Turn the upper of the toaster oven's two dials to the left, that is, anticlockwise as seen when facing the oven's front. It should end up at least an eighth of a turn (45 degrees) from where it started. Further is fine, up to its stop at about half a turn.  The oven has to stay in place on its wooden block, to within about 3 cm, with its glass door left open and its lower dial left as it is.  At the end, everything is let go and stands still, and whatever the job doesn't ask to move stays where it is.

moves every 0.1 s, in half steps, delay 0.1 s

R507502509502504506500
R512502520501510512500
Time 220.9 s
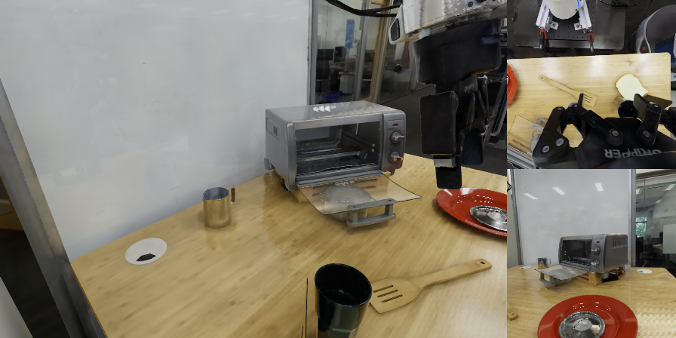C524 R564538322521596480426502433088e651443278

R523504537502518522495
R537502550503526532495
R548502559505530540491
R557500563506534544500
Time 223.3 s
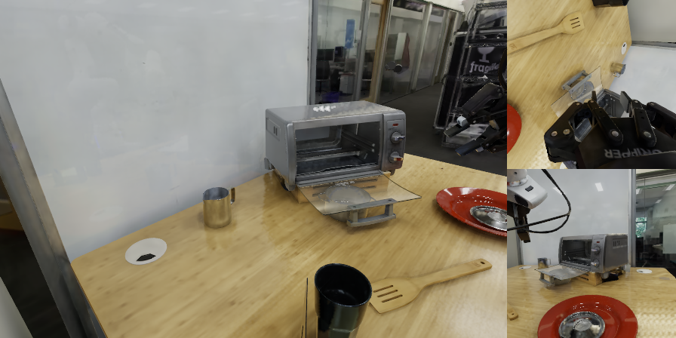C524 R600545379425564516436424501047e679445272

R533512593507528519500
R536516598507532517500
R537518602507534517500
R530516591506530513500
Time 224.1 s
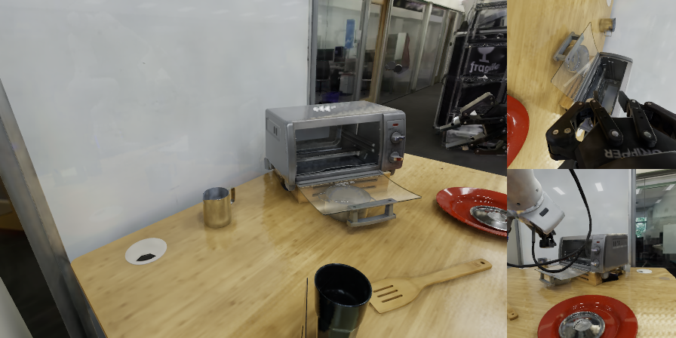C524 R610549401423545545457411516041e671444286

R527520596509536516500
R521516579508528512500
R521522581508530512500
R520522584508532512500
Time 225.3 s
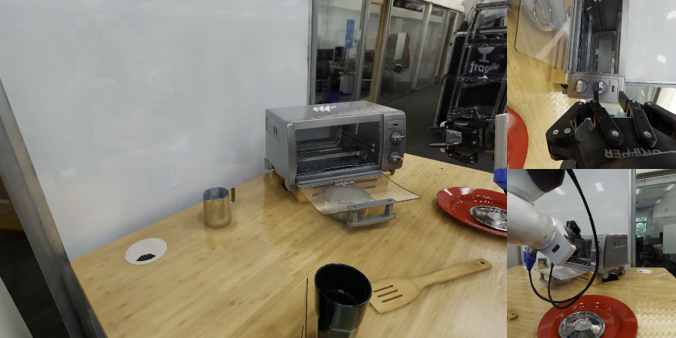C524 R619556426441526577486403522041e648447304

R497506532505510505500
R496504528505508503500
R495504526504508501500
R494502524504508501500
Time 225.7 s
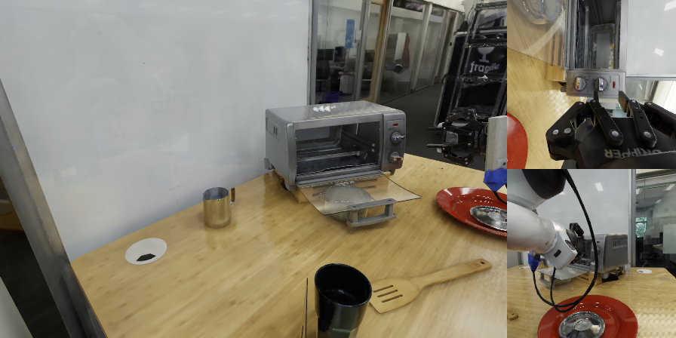C524 R619558429444523580490403521041e645449307

R493500521502506501500
R494500516
R494498514
R495496512
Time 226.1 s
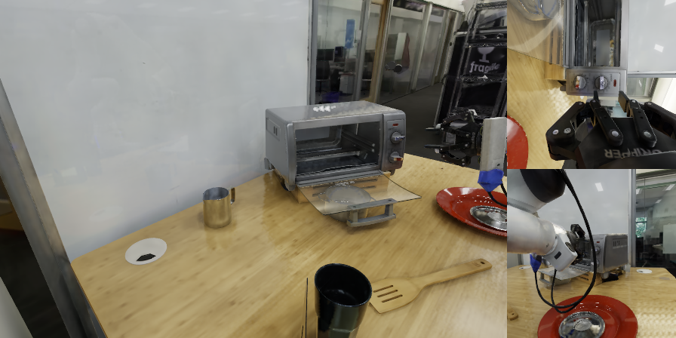C524 R619558430446522581491403521041e643449308

R493496512
R493496512
R494496510
R495500505
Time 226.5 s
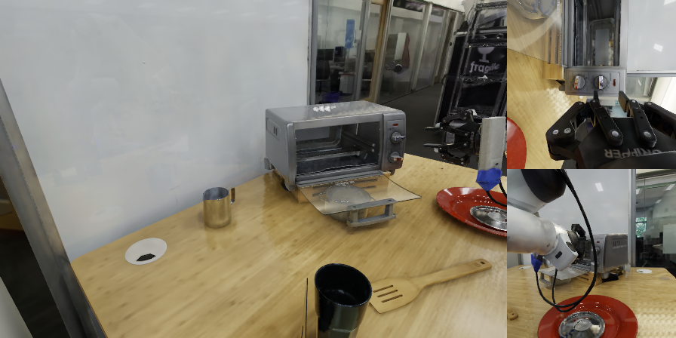C524 R619558431447522582492402520041e643450308

hold
hold
hold
hold
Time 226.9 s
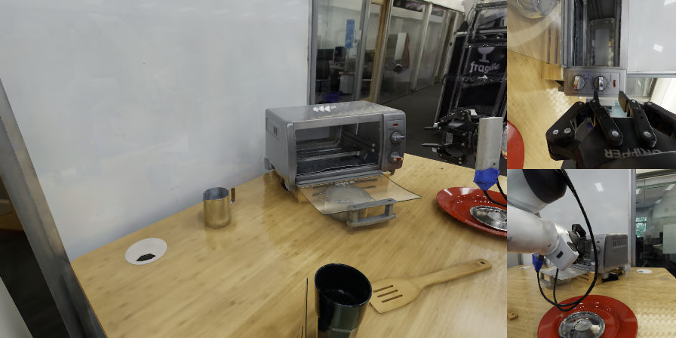C524 R618558432447522582491402520041e642450309

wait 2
R490504515502500499500
R480510531
R469520546501498498500
R465528552
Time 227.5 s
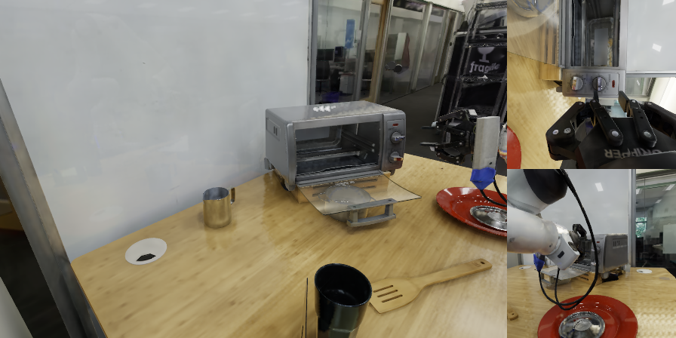C524 R617558434447520582492402519041e640451310

R467530553
R477526542
R484522538498500499492
R490516532498500499492
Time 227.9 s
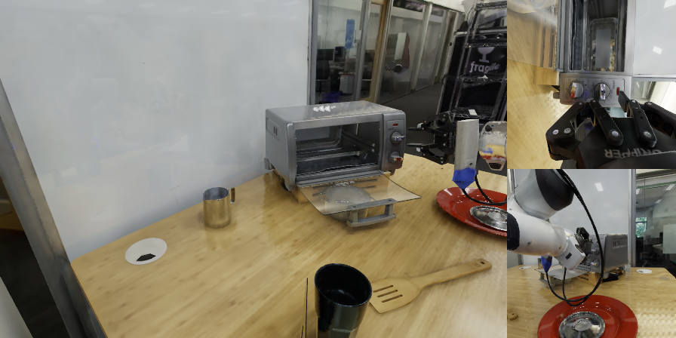C524 R612561440446521582490402518040e633455314

R494512529498500501494
R495510526
R496508524
R496508524498502501496
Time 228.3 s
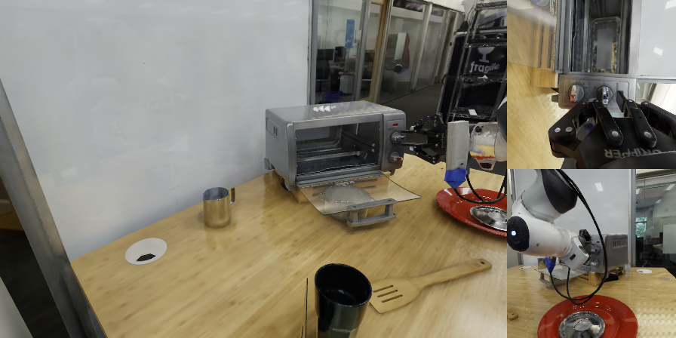C524 R609562443446521581489402518033e630457316

R496508524
R500508521
R504508515e508506514
R508506512e512502511
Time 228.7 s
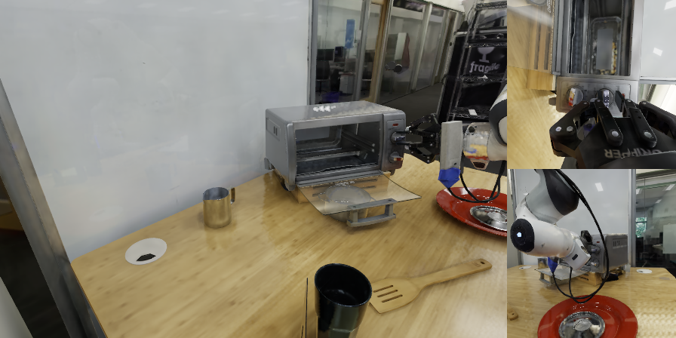C524 R607562445445521581489402518029e628459317

R511504509
R513502509
R512502507
R509502504
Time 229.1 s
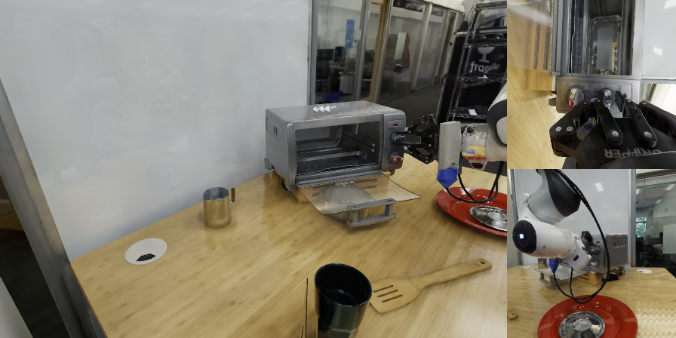C524 R608563446446521581490402518029e629459319

R505500503
hold
hold
R499498496
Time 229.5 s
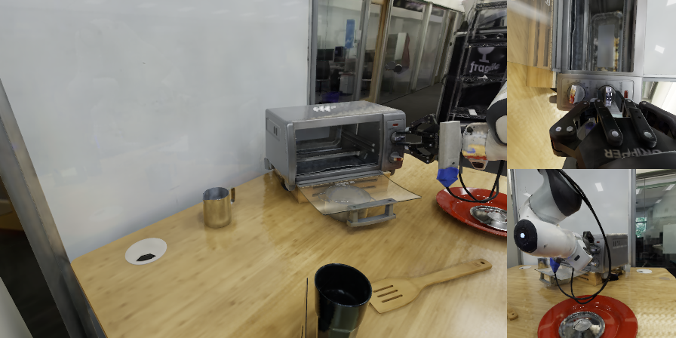C524 R609563447447522582490402519029e629459319

R499498496
R499498496
R499498496
R499498496
R499498496
R501498496
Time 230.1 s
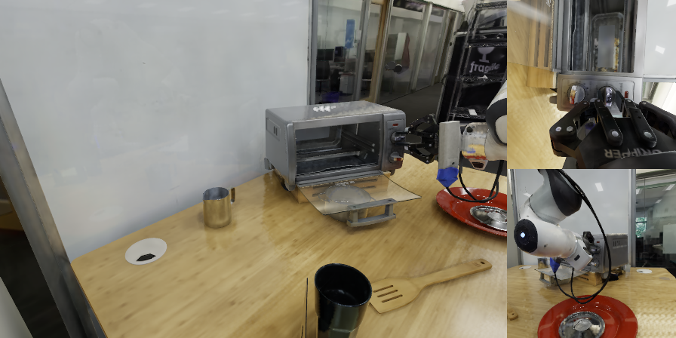C524 R608564447447522582489402519029e629459319

R501498498
R501498498
R501498498
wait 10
R500500500500500500471
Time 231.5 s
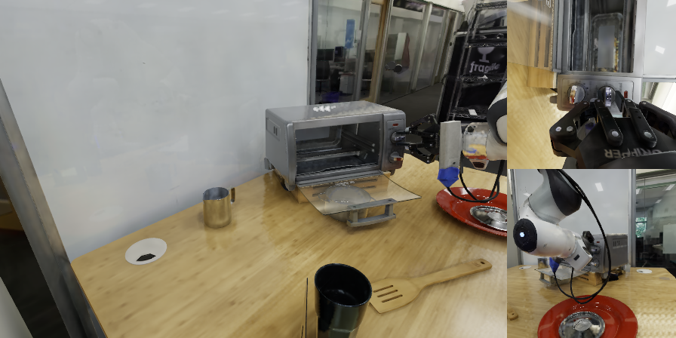C524 R609563447446522582489402519029e630459319

R500500500500500500471
R500500500500500500474
R500500500500500500485
R498496501501500502490
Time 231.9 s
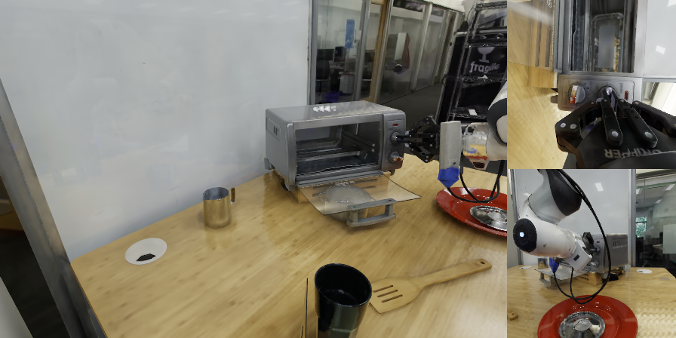C524 R609564446446522581489403519010e630459319

R498496501501500502490
R498496501501500502490
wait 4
R492504517504498491490
R493504519507496481490
R493504519509492466490
R493504519512490455490
R493504519514490446490
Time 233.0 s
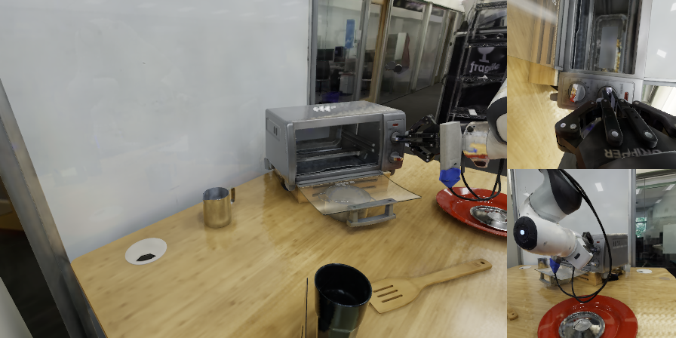C524 R609564446447524581482403517010e630459318

R493504519515490444490
R493504519515490444490
R493504519515488444490
R492502517515488444490
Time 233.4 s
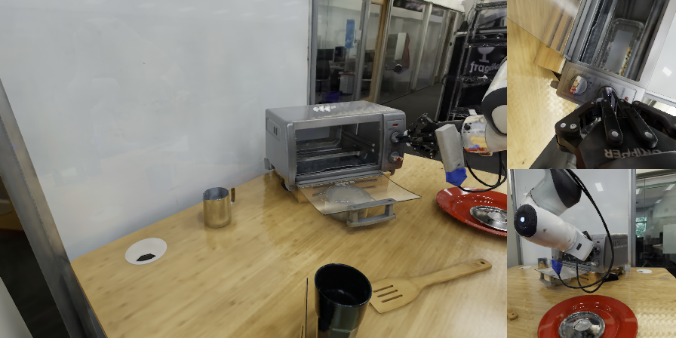C524 R609564446449532580458410510010e629458316

R492502517517488443490
R492502517517488443490
R492502517517486443490
R492502517517486441490
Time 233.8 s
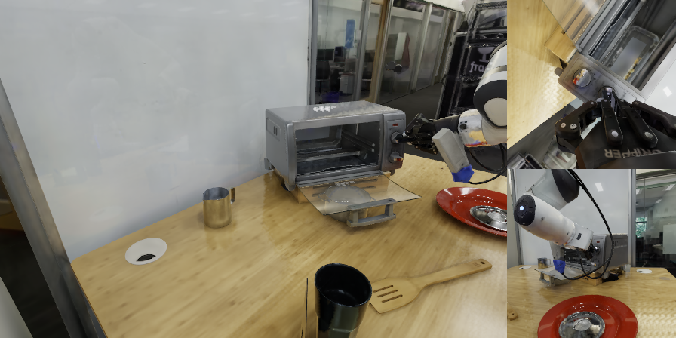C524 R609564446454539580436423501010e627458314

R492502517517486441490
R492502517517486441490
R492502517518488441490
R490500517518488441490
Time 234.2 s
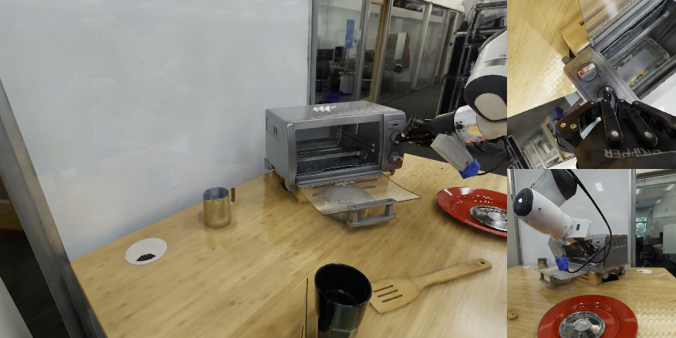C524 R609564446460545580419442492010e624458313

R490500517518490441490
R490500517518490447490
R490500517515492452490
R490500517513494465490
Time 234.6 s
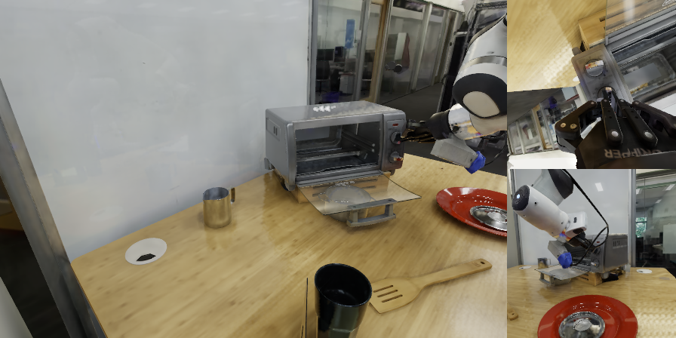C524 R609564446467549581408464485010e619460311

R490500517510496476490
R490500517508498485490
R490500517507500490490
R490500517507500490490
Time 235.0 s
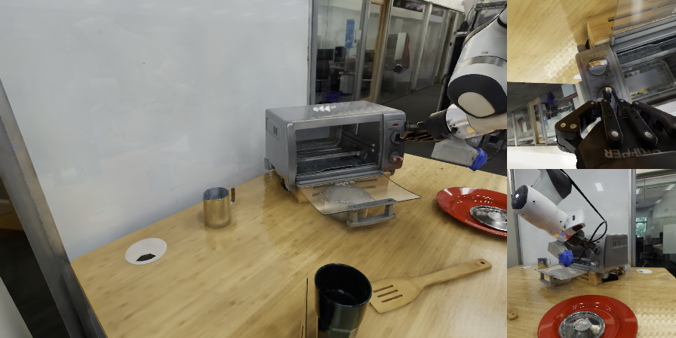C524 R609564446470550581406472482010e616461310

R490500517506500490490
R490500517506500492490
R490500517505500495490
R490500517
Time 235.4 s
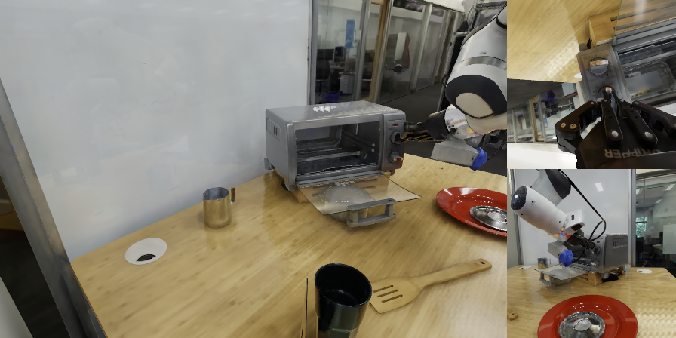C524 R609564446471550582405475482010e615462309

R490500517
R490500517504500499525
R490500515504500499525
R491498513504500499529
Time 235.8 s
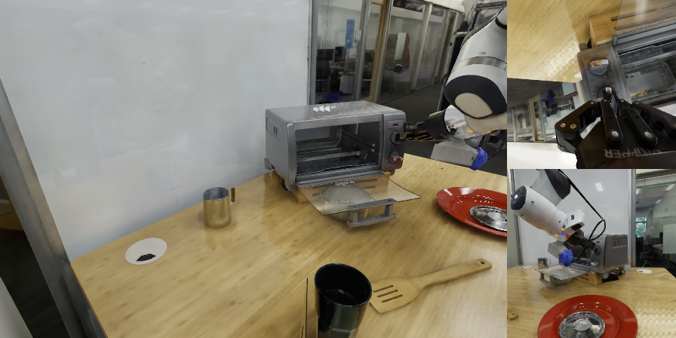C524 R609564447472550582405476482016e615462309

R493498506502500499519
R502488487502500499522
R508478471500500500513e503482468
R517464449500500500539e521462448
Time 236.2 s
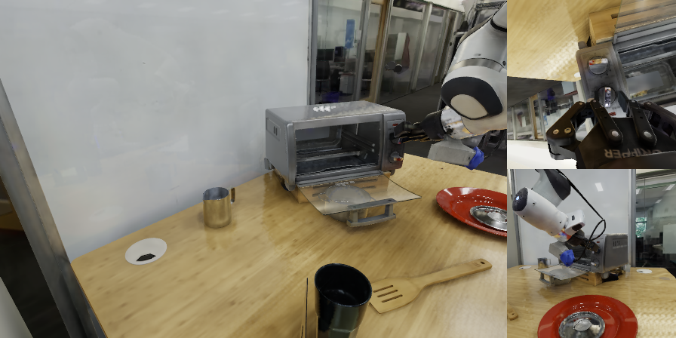C524 R608564448472549582404477481045e613463308

R521456427499500502529
R520452417497498505535
R520448411496498507528
R517452422496496507518e592430445
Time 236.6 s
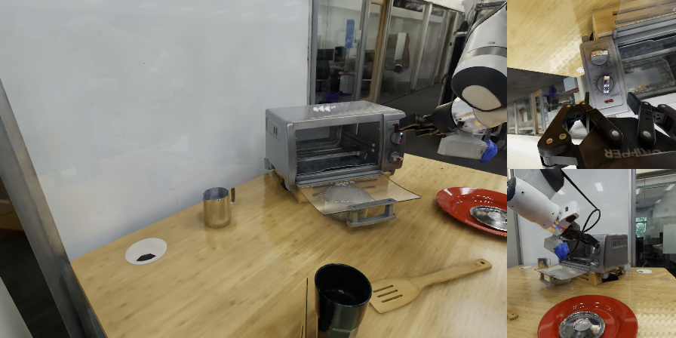C524 R611557442475548584404480482074e614459302

R512458434496496509508e589440454
R504480449494496508500
R499500461493494506500
R496512470493494504500
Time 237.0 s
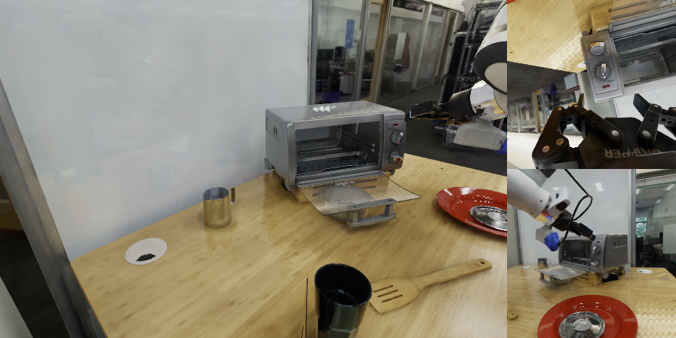C524 R614549436475547584404479483088e621453295

R498514478495494504500
R498512480494494502500
R497510482495494504500
R498506484497496503500
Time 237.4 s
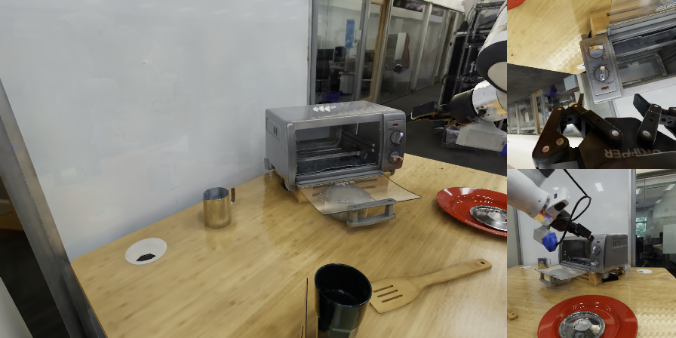C524 R613550435474548584404478483088e622452294

R499502490
R498500494
hold
hold
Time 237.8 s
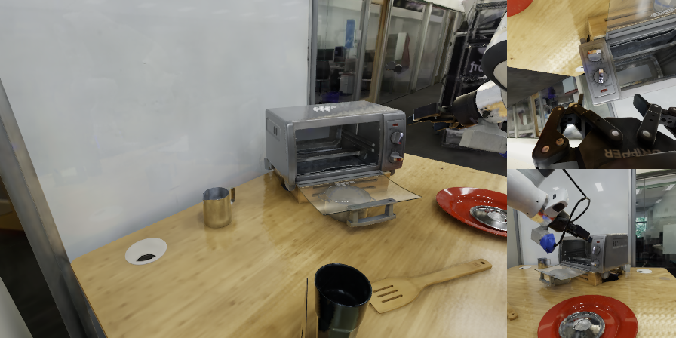C524 R613551433472549583405477481088e625451294

hold
hold
hold
hold
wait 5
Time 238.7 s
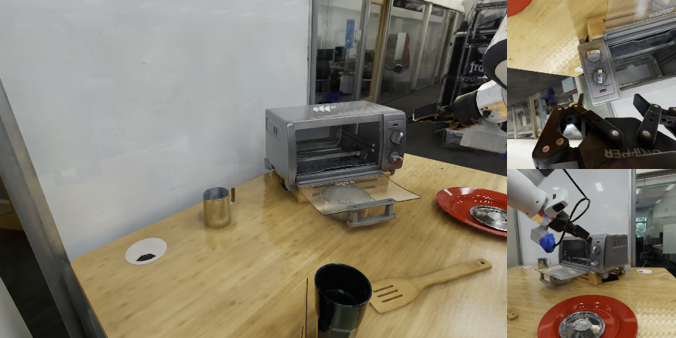C524 R613550433471549582405476481088e626450294

hold
hold
hold
R499496502
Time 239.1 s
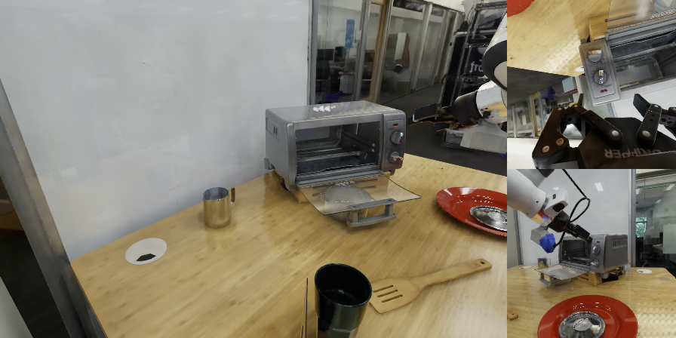C524 R613551433472549583404478481088e625451294

R499496502
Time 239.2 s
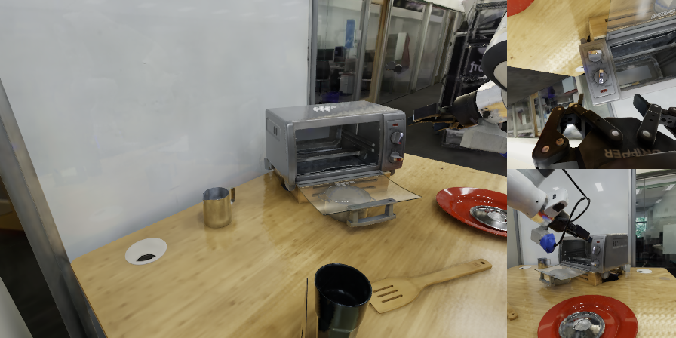C524 R613551433472549583404478481088e625451294

done
